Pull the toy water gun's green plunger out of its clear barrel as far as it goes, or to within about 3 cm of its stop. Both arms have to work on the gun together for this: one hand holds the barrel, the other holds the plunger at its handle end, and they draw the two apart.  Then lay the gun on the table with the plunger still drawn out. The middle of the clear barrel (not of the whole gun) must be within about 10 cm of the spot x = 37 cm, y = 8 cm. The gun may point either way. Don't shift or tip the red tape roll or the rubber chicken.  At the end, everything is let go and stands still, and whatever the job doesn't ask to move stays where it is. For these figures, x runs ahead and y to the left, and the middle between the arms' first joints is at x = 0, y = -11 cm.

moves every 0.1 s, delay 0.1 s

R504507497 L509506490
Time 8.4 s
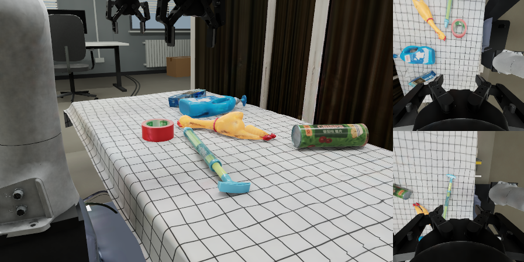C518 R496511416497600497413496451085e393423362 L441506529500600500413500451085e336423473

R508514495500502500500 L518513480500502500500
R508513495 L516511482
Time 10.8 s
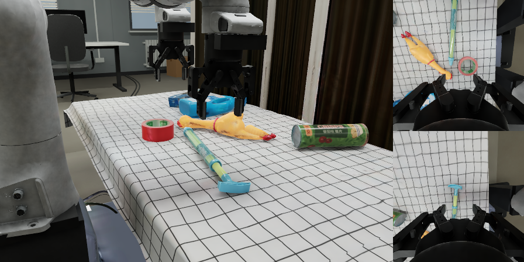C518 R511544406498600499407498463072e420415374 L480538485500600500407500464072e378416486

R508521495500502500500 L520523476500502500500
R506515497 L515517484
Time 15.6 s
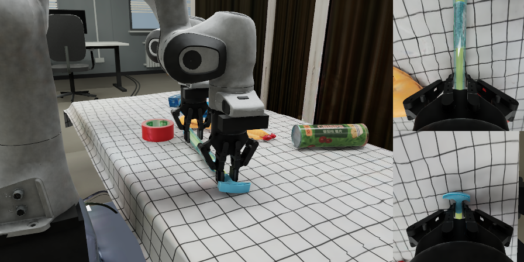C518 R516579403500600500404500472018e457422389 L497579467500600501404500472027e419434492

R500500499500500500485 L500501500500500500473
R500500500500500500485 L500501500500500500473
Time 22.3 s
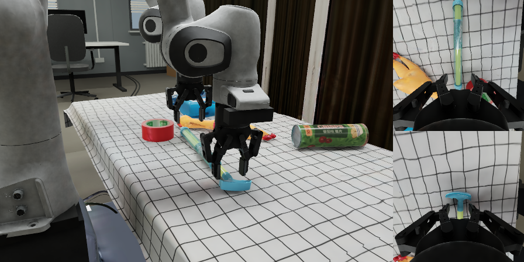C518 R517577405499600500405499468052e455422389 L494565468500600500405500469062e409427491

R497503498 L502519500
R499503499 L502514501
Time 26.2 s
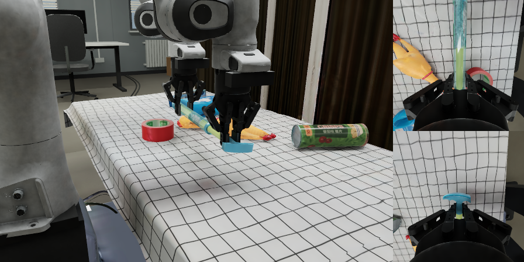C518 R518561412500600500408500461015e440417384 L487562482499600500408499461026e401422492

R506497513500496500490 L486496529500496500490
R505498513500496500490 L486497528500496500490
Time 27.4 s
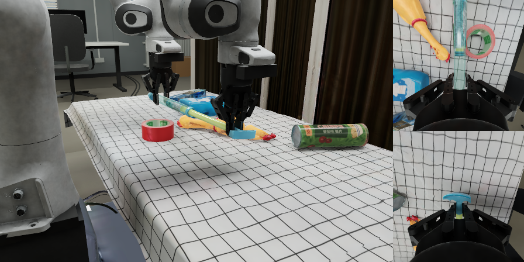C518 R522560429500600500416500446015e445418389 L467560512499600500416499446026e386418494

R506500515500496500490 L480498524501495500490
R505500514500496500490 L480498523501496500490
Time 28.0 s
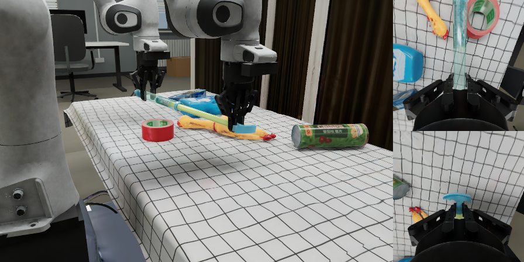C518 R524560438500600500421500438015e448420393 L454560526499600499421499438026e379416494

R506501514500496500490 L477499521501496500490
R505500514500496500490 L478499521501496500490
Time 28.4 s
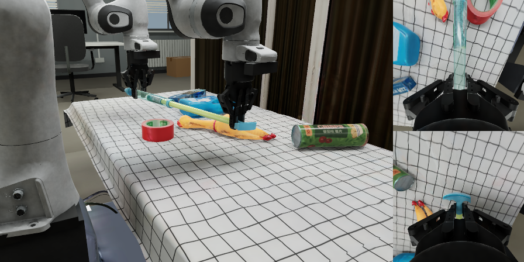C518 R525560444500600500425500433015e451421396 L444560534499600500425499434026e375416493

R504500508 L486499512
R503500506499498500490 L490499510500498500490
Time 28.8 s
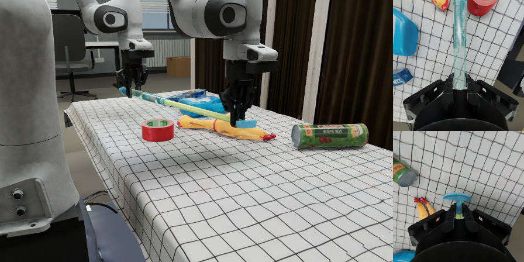C518 R526560447500600500428500431015e452422397 L439560537499600499428499431026e372415493

R503501503500499500490 L494498508501499500490
R503501504 L493499508
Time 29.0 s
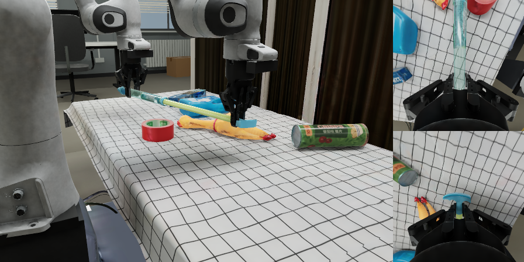C518 R526560448500600500428500431015e452422397 L438560538500600499428499431026e372415493

R504501502 L494499507
R505500500500499500490 L494499507501499500490
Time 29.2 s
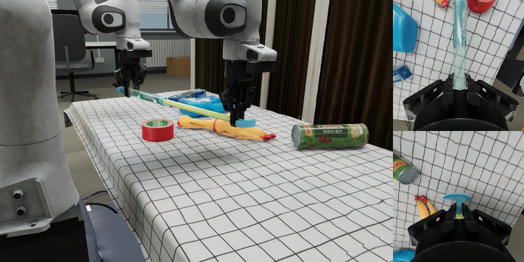C518 R526560450500600500429500430015e452422398 L437560539500600499429499430026e371415492

R505499500 L493499508
R505499498 L493499507
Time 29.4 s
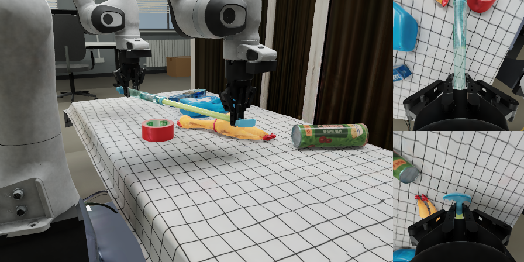C518 R526560450500600500429500430015e452423398 L436560539500600499429499430026e371415492

R505500496 L495499507
R506500495 L497499506
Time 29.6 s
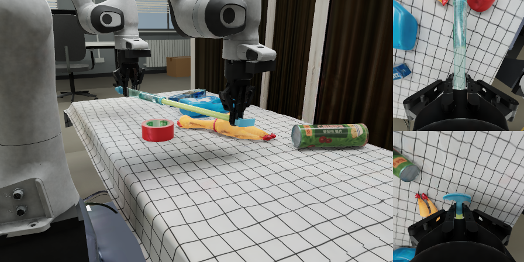C518 R525560451499600500429500429015e452423398 L436560539500600500429500429026e371415492

R506500495 L497499506
R506500495 L497499506
R506500495 L497499506
R506500495 L497499506
R506500495 L497499506
R506507495 L497507505
R505514496 L498514505
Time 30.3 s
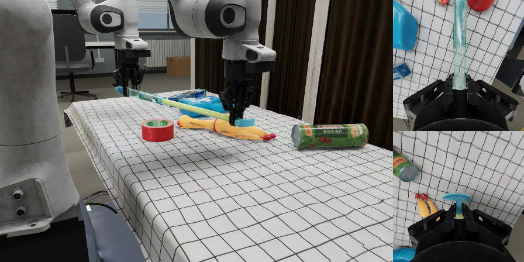C518 R525560451499600500429500429015e453423398 L436560539500600500429500429026e371415492

R505523496 L499523504
R505525497 L500525504
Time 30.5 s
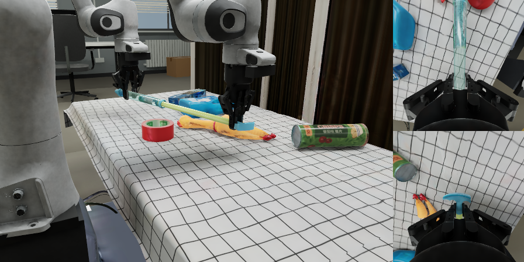C518 R525564451499600500429499429015e455424400 L436564539500600500429500429026e374416495

R505523498 L501524504
R504519498 L501520503
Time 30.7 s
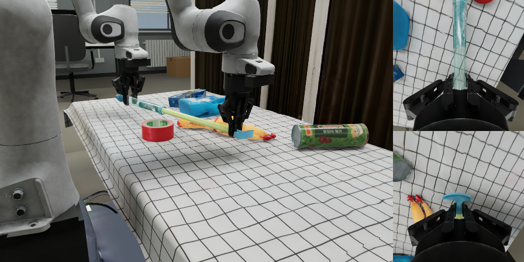C518 R525569451499600500429499429015e458426402 L436569539500600500429500429026e380417499

R504514499 L501515503
R504511499 L501511502
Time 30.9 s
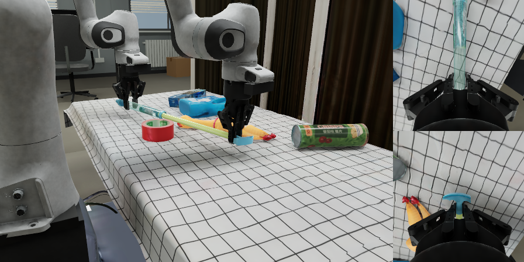C518 R525573451499600500429499429015e460428403 L436573539500600500429500429026e384418502

R504509500 L501510502
R503509500 L501509502
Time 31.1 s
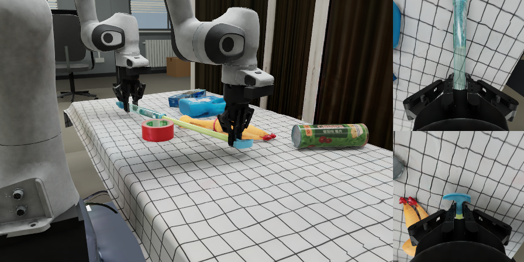C518 R525575451499600500429499429015e462429404 L436575539500600500429500429026e386419504

R503507500 L501508502
R503506500 L502507502
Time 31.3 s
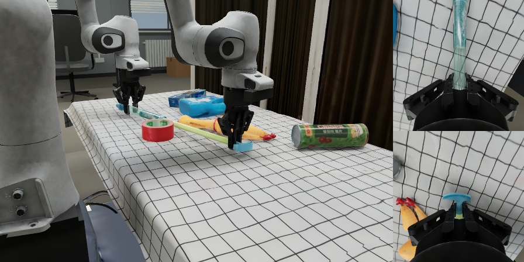C518 R525577451499600500429499429015e463430405 L436577539500600500429500429026e388420505

R503507500 L502507501
R502506500 L501507501
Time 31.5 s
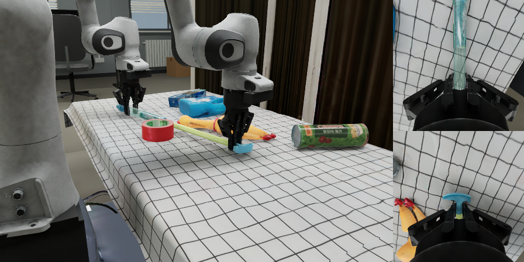C518 R525578451499600500429499429015e464430405 L436578539500600500429500429026e390420506

R502504500 L501505501
R502502501 L502503502
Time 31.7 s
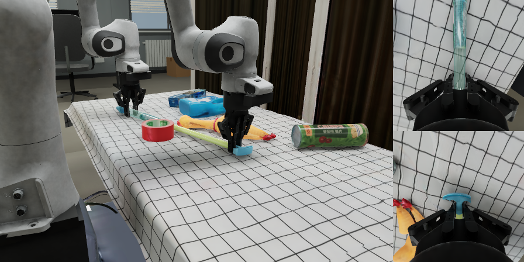C518 R525580451499600500429499429015e464431406 L436580539500600500429500429026e391421507

R502501501 L502502502
R502501501 L502501501
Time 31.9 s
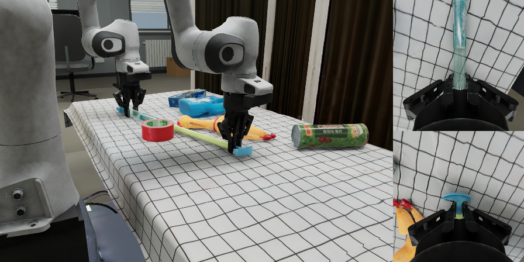C518 R525580451499600500429499429015e464431406 L436580539500600500429500429026e392421508

R502500500
hold
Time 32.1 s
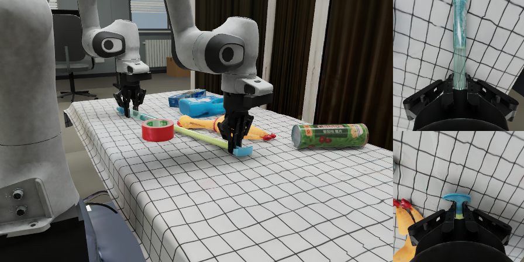C518 R525580451499600500429499429015e465431406 L436580539500600500429500429026e392421508

hold
hold
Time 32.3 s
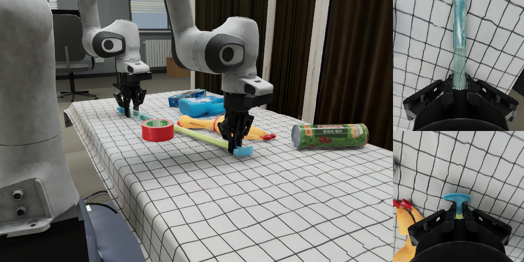C518 R526580451499600500429500429015e465431406 L436580539500600500429500430026e392421508

R501499500500500500540 L500500501500500500536
R501499500500500500540 L500499500500500500536
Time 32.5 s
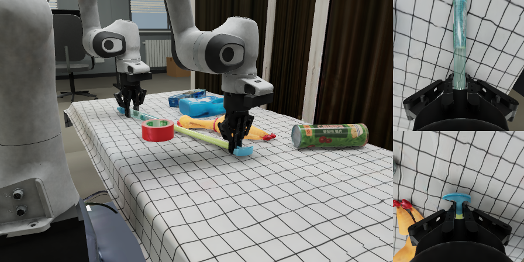C518 R526580451500600500429500430016e465431406 L436580539500600500429500430026e392421508

R500498500500499500540 L500498500500500500536
R498498499500499500535 L501496501500500500528
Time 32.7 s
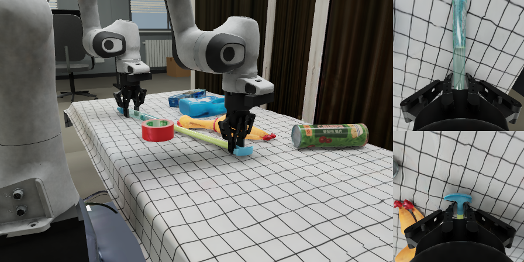C518 R526580451500600500429500430031e465431406 L436580539499600500429500430038e392421508

R498491500500500500526 L500490501500500500519
R498484500500500500517 L500484500500500500511
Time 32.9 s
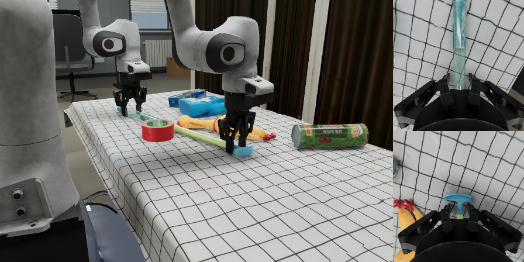C518 R526579451500600500429500429049e464431406 L436579539499600500429499430055e391421507

R497465499499500501531 L500465500500500500525
R497450499499500501523 L499451499500500500523
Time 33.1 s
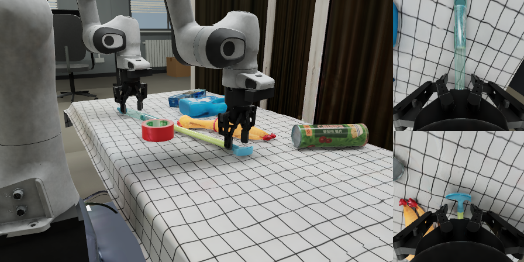C518 R527575451501600500429500430062e461429404 L436575540499600500429499430062e386419504

R497441499500500501522 L500442499500500499523
R495445499500499501513 L499445498499500500517
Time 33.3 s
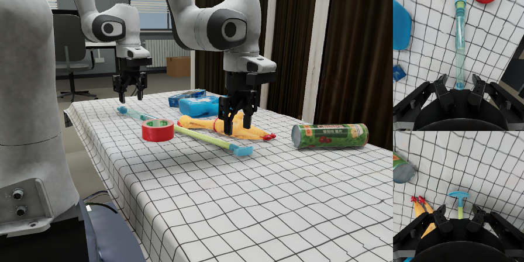C518 R527564451501600500429500430077e455424400 L436564540499600501429500430072e375416496

R495462498 L500460498499500500509
R497472499 L501469499
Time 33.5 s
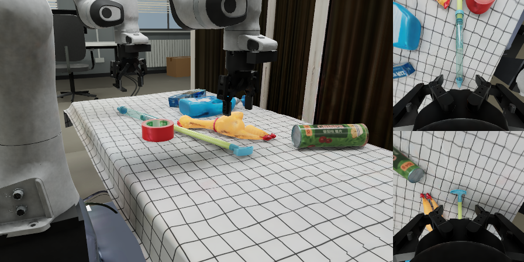C518 R526553451501600500429500429085e449421396 L436553540499600500429500430085e365415488

R499487499 L501487499
R499496500 L500497498
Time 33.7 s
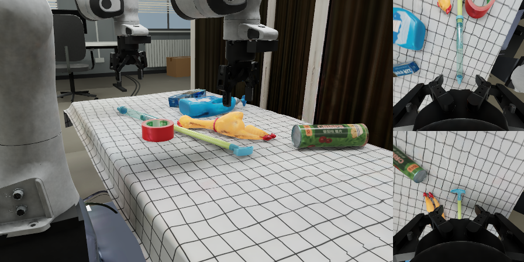C518 R526548451500600499429500429085e446420394 L436548540499600500429500430085e360416484

R498502499 L502502499
R498502500 L502501499
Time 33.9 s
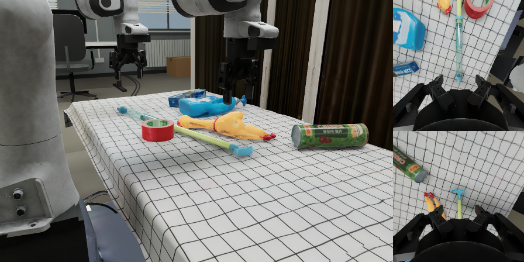C518 R526548451500600499429499429085e446419394 L436548540499600500429499430085e360416484

L502500499
hold
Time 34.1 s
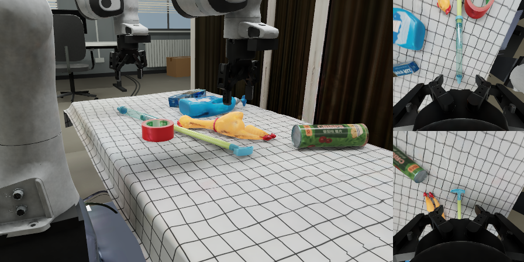C518 R526548451500600499429500429085e446419394 L436548540499600500429499430085e360416484

hold
hold
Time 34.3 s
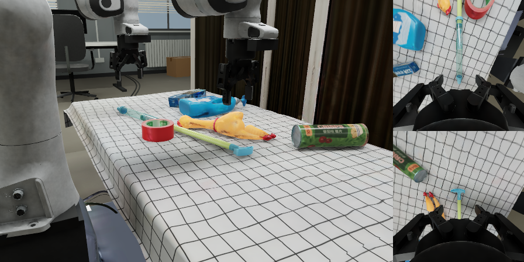C518 R526548451500600499429499429085e446419394 L436548539499600500429499430085e360416484

hold
hold
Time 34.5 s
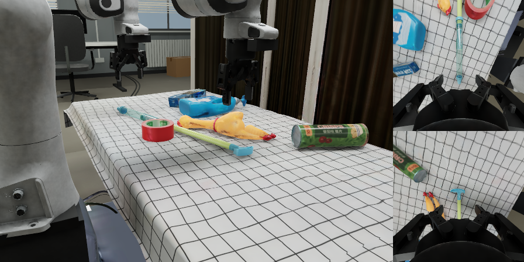C518 R526548451500600499430499429085e446419394 L436548539499600500429499430085e360416484

hold
hold
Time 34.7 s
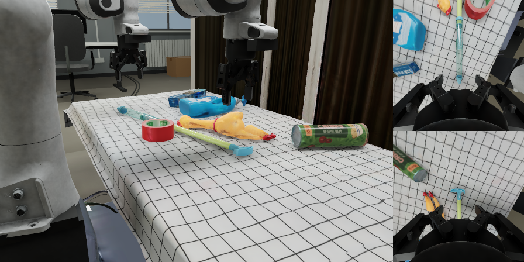C518 R526548451500600500430499429085e446419394 L436548539499600500429499430085e360416484

hold
hold
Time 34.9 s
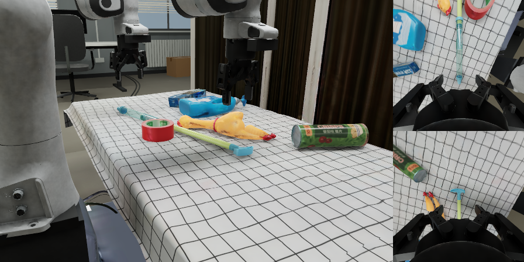C518 R526548451500600500430499429085e446419394 L436548539499600500429500430085e360416484

hold
hold
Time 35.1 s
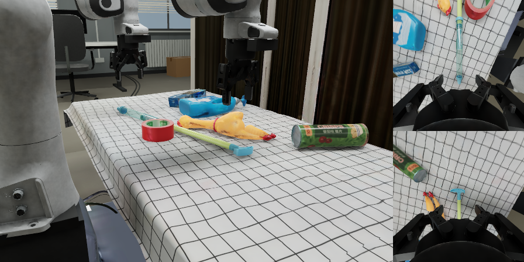C518 R526548451500600500430499429085e446419394 L436548539499600500429500430085e360416484

hold
hold
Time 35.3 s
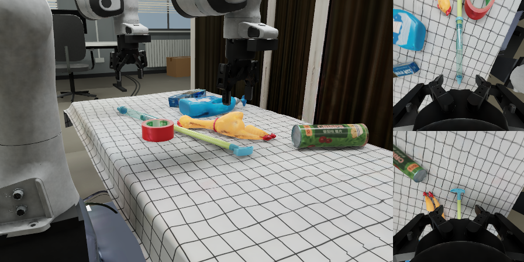C518 R526548451500600500430499429085e446419394 L436548539499600500429500430085e360416484

hold
hold
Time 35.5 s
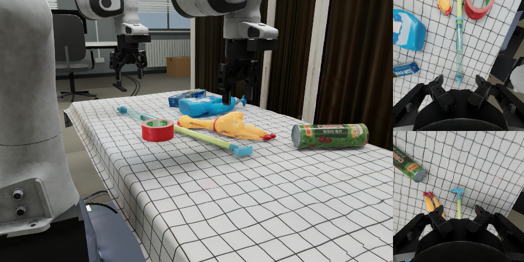C518 R526548451500600500430499429085e446419394 L436548539499600500429500430085e360416484

done
